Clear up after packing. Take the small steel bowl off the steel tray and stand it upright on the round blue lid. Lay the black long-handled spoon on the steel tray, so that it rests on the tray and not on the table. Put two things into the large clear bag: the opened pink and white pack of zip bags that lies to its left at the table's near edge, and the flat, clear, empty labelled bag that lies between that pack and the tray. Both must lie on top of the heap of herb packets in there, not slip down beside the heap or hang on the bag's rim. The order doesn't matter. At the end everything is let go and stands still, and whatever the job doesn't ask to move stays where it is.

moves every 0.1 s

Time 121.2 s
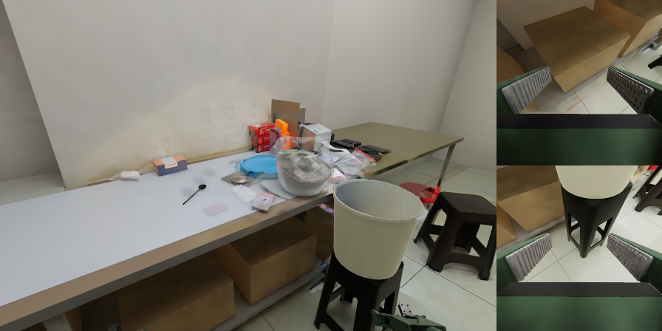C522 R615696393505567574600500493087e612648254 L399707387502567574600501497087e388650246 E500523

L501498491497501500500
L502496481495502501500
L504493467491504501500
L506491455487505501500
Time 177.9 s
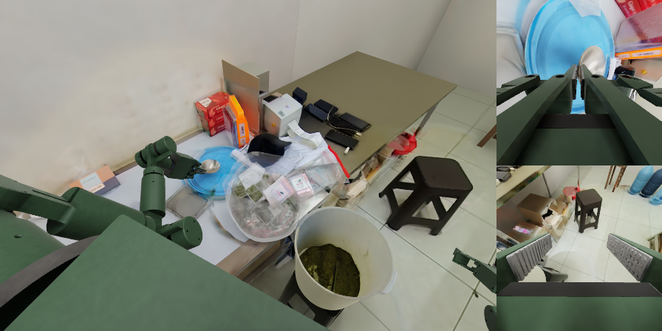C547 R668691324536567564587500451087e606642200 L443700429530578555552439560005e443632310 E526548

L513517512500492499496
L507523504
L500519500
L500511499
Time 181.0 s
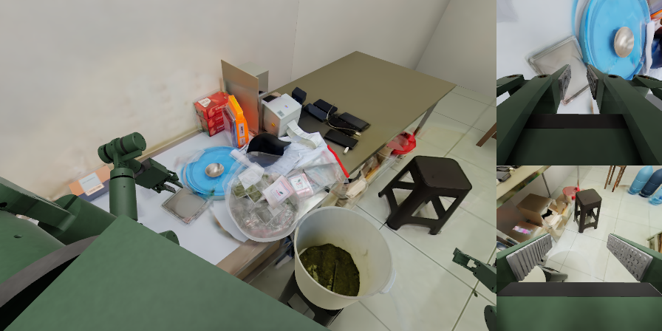C547 R668691324536567564587500451087e606642200 L418697399526591531586463536028e425639306 E526548

L457508455494521512500
L457511454493521512500
L457514455494520511500
L458517455494519511500
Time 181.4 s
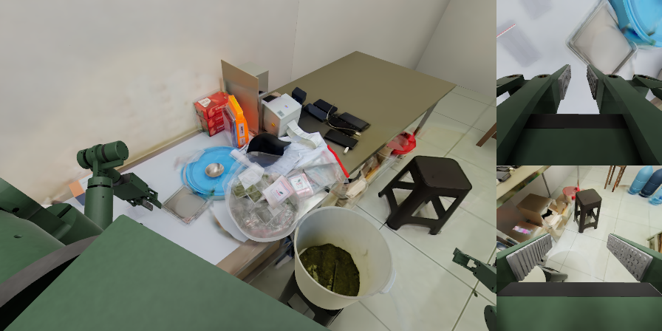C547 R668691324536567564587500451087e606642200 L398703380516597516598482508028e409642300 E526548

L459518455494519511500
L460518455494519511500
L466515462495515509500
L472512469496512507500
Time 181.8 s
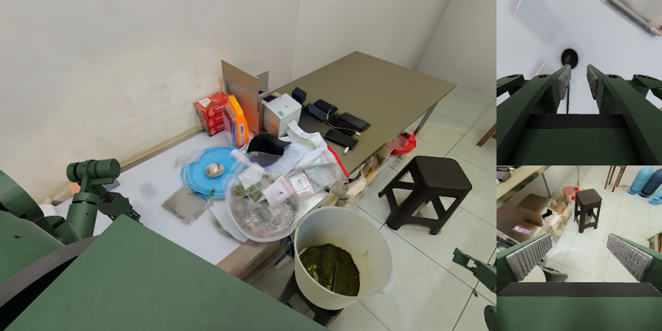C547 R668691324536567564587500451087e606642200 L382710363504600506598497483028e398643289 E526548

L481508478497508505500
L489505487498505503500
L495502494499503502500
L498500498
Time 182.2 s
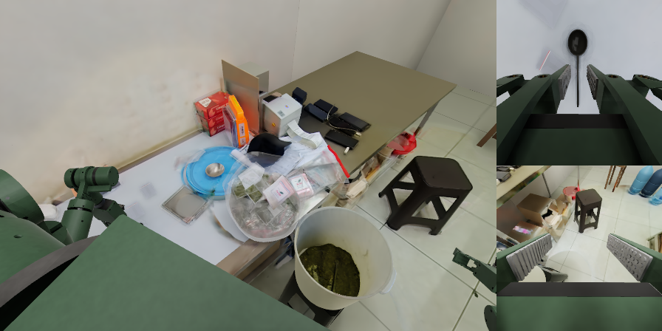C547 R668691324536567564587500451087e606642200 L378711358500600503597501476028e394642285 E526548

L500500500
hold
L499507501
L498514502500500499500
L499515501
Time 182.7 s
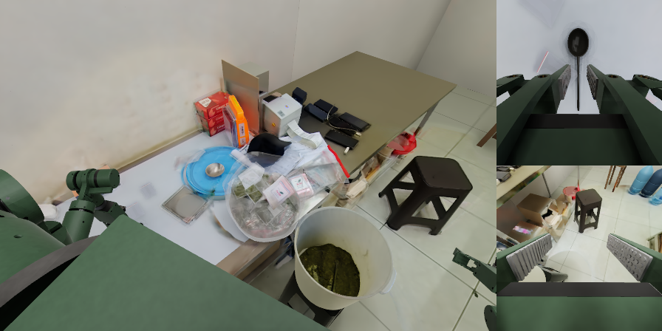C547 R668691324536567564587500451087e606642200 L377715359501600504597500476028e394642284 E526548

L499514501
L500511500
L501510499
L500508500
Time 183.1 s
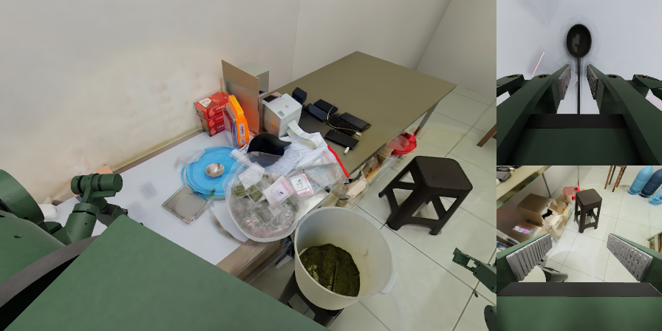C547 R668691324536567564587500451087e606642200 L377720359501600503597500476028e394642284 E526548

L500506500
L500503500500500500472
L500500499500500500472
L500500500500500500483
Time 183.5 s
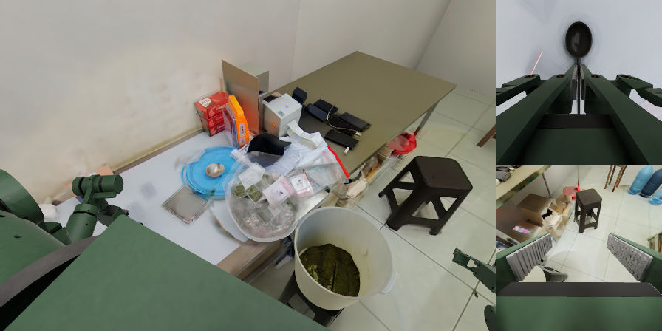C547 R668691324536567564587500451087e606642200 L377721359501600503597500476004e394643284 E526548

L500500500
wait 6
L501491501
L501483501
L507478508500497500496
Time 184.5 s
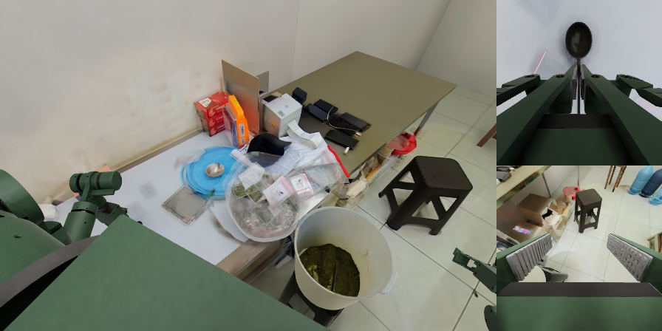C547 R668691324536567564587500451087e606642200 L378717359501600503597500477004e395642286 E526548

L512474513500495500496
L523473524500493500496
L532475533499490500496
L538486540499489499496
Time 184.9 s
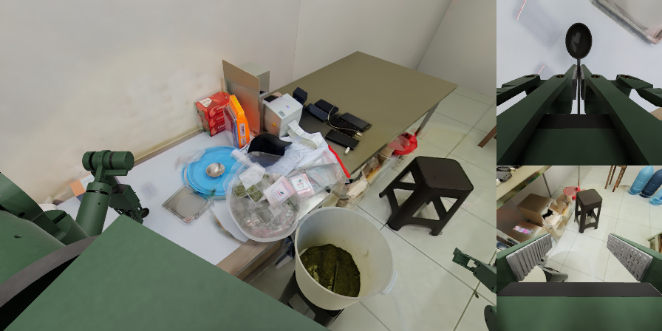C547 R668691324536567564587500451087e606642200 L389706370500600501599500490004e402642299 E526548

L541497543499487499496
L542500542499487500496
L543501543499487500496
L542501542499487499496
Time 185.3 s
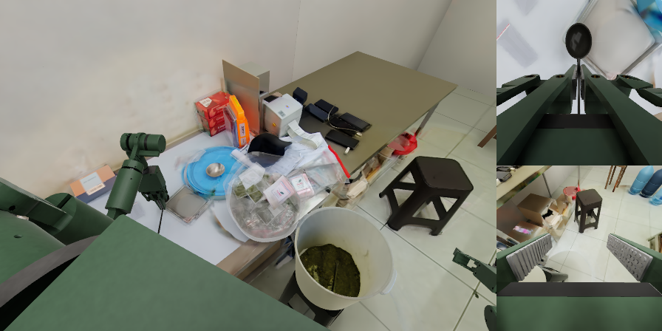C547 R668691324536567564587500451087e606642200 L408707388500600499599500511004e413638316 E526548

L541500541499488499496
L534504534499490500496
L528508527499492500496
L516517515499495500496
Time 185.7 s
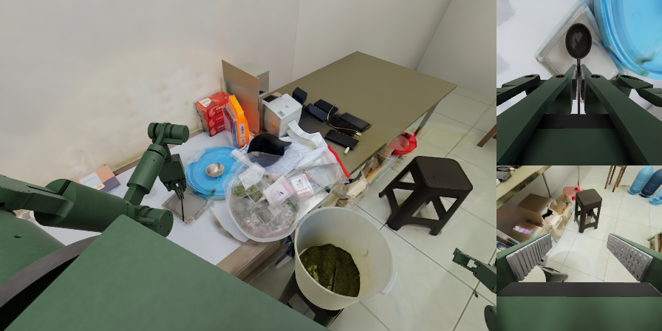C547 R668691324536567564587500451087e606642200 L422711401501600497597500525004e421631328 E526548

L505523505
L501517500
L500509499
L500507500
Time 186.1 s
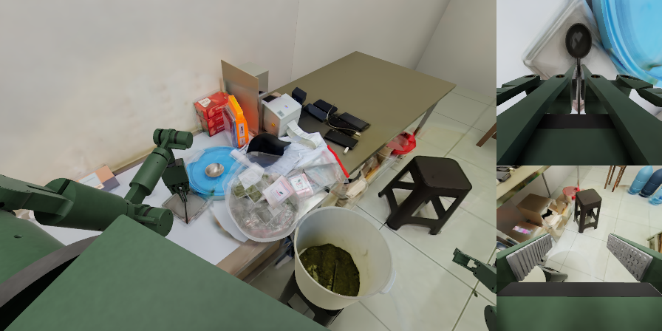C547 R668691324536567564587500451087e606642200 L423717401501600497597500526004e421631328 E526548

L499506500
L499503500
hold
hold
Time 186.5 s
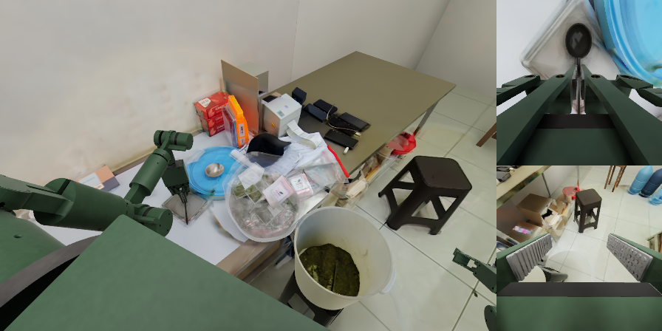C547 R668691324536567564587500451087e606642200 L422719401501600497597500526004e420631328 E526548

hold
L500500500500500500524
L500500500500500500524
L500500500500500500521
L500500500500500500505
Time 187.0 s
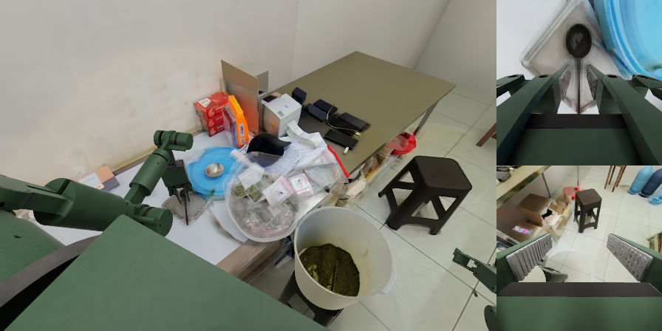C547 R668691324536567564587500451087e606642200 L422719401501600497597500526027e420631328 E526548

hold
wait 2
L500493500
L500486500
L501476500
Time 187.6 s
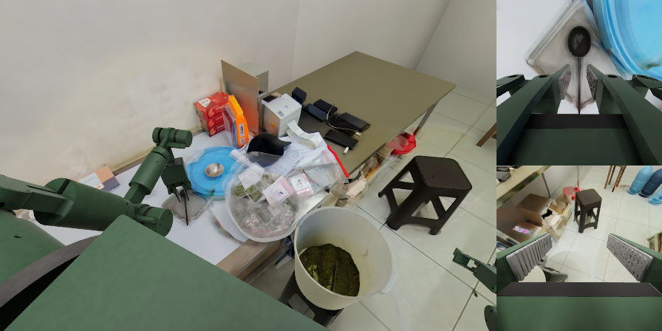C547 R668691324536567564587500451087e606642200 L422714401500600497597500526027e421630329 E526548

L501468500
L500461501
L500457501
L501468502
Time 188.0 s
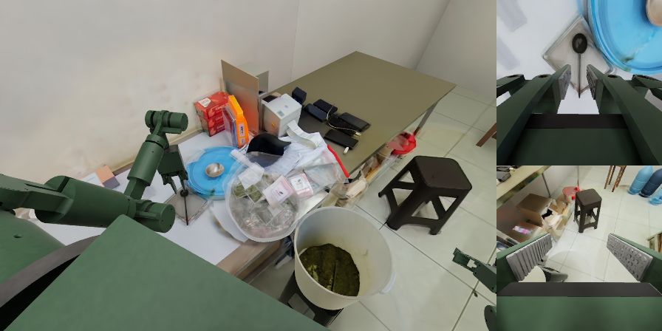C547 R668691324536567564587500451087e606642200 L422698401501600497596500526027e422629331 E526548

L501479502
L500489500
L500497500
hold
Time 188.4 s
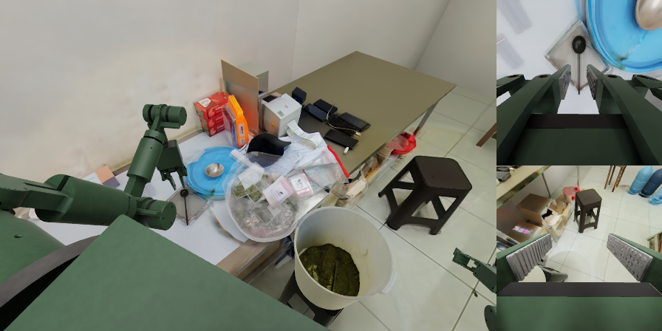C547 R668691324536567564587500451087e606642200 L422694401501600497596500526027e423628332 E526548

hold
hold
hold
hold
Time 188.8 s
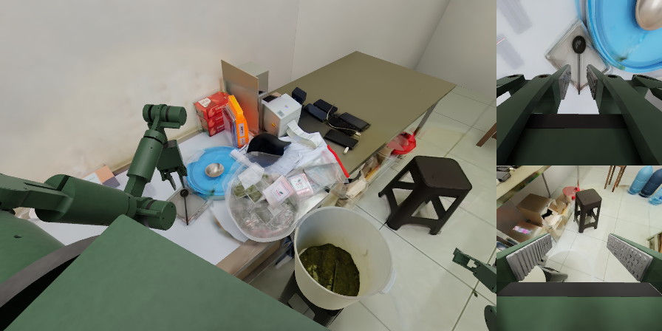C547 R668691324536567564587500451087e606642200 L422694401501600497597500526027e423628332 E526548

hold
hold
hold
hold
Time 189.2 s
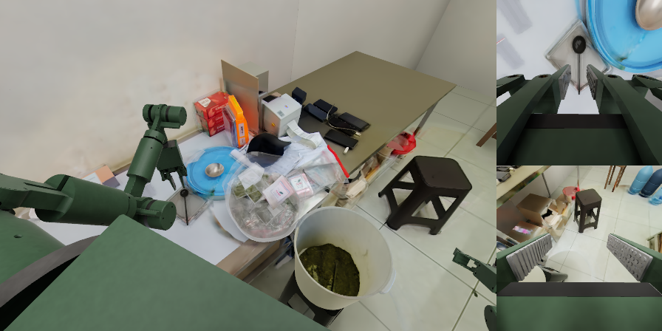C547 R668691324536567564587500451087e606642200 L422694401501600497597500526027e423628332 E526548

hold
hold
hold
hold
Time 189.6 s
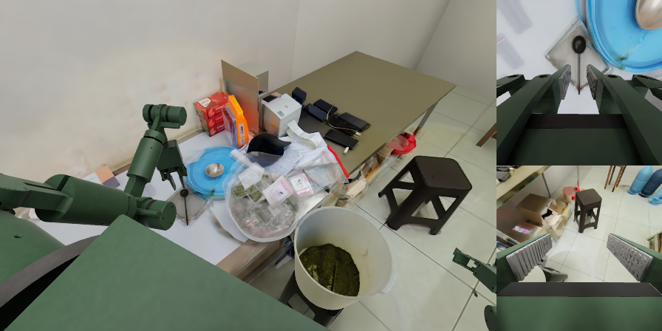C547 R668691324536567564587500451087e606642200 L422694401501600497597500526027e423628332 E526548

done
